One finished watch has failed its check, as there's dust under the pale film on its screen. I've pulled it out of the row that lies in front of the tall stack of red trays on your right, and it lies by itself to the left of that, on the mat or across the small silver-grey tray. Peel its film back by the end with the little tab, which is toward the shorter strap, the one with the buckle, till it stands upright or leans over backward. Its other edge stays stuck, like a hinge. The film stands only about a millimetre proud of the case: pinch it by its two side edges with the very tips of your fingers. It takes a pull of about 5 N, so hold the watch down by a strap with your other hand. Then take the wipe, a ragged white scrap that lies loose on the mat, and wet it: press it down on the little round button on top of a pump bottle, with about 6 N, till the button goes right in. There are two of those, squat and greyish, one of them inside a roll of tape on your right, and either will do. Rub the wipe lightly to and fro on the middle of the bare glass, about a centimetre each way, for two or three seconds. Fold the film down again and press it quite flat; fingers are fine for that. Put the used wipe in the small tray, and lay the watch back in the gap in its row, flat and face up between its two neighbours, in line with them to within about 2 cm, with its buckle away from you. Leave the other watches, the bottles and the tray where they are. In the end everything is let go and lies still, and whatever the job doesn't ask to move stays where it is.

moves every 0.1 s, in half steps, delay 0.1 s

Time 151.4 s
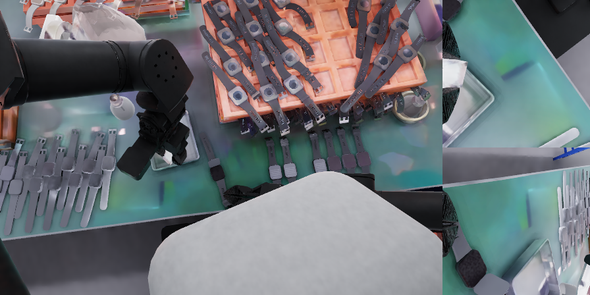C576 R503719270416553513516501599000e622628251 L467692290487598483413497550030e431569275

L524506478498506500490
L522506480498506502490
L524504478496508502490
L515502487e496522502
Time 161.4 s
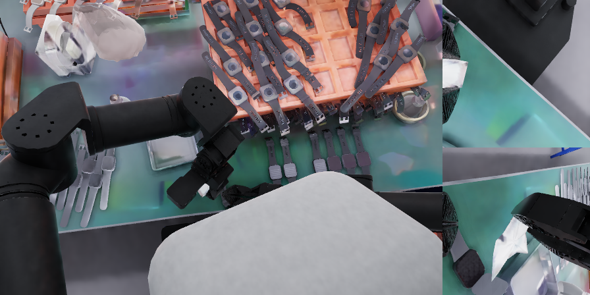C576 R502719270416552514517501599000e622629251 L487705272479595478425499566030e435610273

R508512501 L501496494
R508512501 L501494494
R510512499 L500492498
R510512499 L498492500
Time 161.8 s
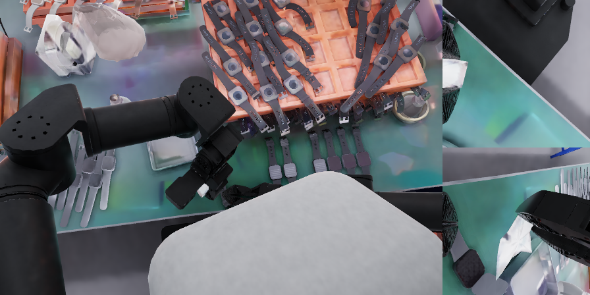C576 R502719270416552514517501599000e622629251 L487704272479595477425500566030e434610273

R508512501 L498496500
R508512501
R508512499
R508512499
R510512501
R510512501
R508512499
R508512499
R510512501
R508512501
R508512499
R510512499
R510512501
R508512499
R508512499 L503498512502504498490
R510512501 L504498522504508496490
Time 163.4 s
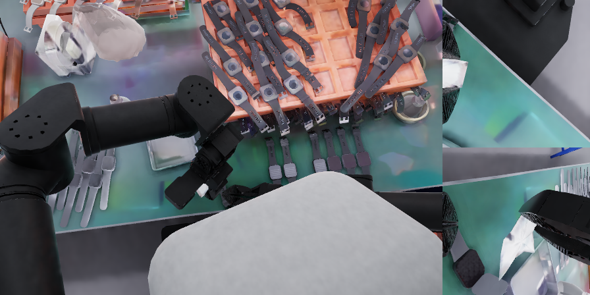C576 R502719270416552514517501599000e622629251 L487703272479595478426499567030e434609273

R510512501 L507496529507506495490
R508512499 L508496521505504494490
R508512499 L508496523505504494490
R510512501 L507496527507504495490
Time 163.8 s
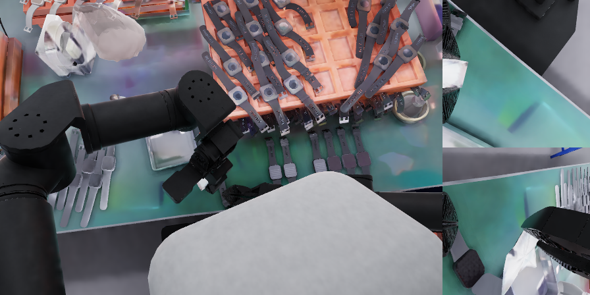C576 R502719270416552514517501599000e622629251 L487703278481597483429498570030e434609273

R510512501 L507496529507506495490
R508512499 L506498521504504496490
R508512499 L508500521504504496490
R510512501 L508504523505506494490
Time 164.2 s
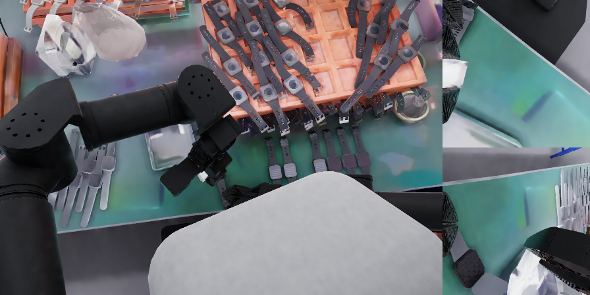C576 R502719270416552514517501599000e622629251 L488702283482598489432496573030e435609273

R510512501 L510506525505506494490
R508512499 L508506517502504496490
R508512499 L508504517505504494490
R510512501 L508506523505504494490e502490504
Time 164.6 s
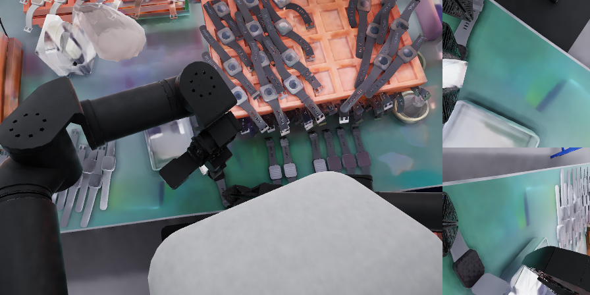C576 R502719270416552514517501599000e622629251 L489703288485599494435495576030e436609274

R510512501 L508506525505504494490e505486507
R508512499 L504502524506504497490
R508512499 L504502519504506496490
R510512501 L508504521505506494490
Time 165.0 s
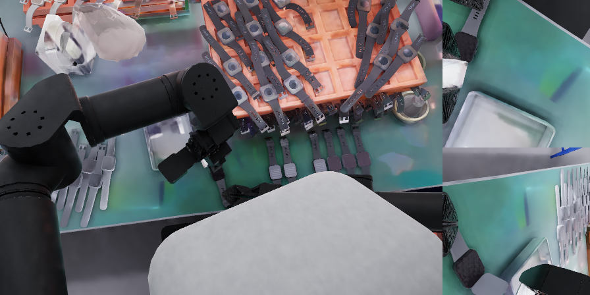C576 R502719270416552514517501599000e622629251 L489704294487599498438493578030e436608274

R510512501 L510506525505506494490
R508512499 L506504517502504496490e503482508
R508512499 L508504517502504496490e503476508
R510512499 L501504526506506497490
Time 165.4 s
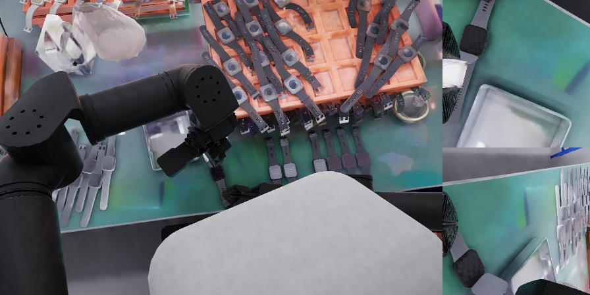C576 R502719270416552514517501599000e622629251 L491705298490600501440493579030e437607274

R510512501 L505506527507506495490
R508512501 L506504517504504496490
R508512499 L503510508e505486507
R510512499 L499518510e507484507
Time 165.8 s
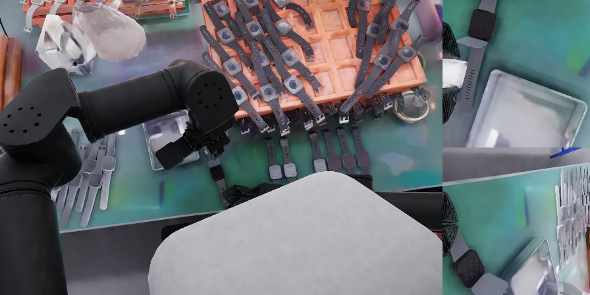C576 R502719270416552514517501599000e622629251 L492706303493600506442491581030e437606275

R510512501 L493522511
R508512499 L496526504
R508512499 L503526492
R510512501 L506522484
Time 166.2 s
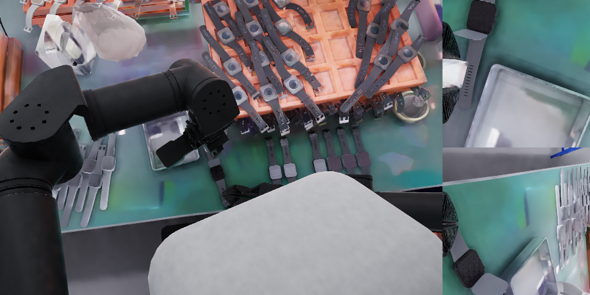C576 R502719270416552514517501599000e622629251 L491711305492599507442490581030e438605276

R510512501 L508514479
R508512499 L508508477e498498500
R508512499 L509504475e496496500
R510512499 L505502472
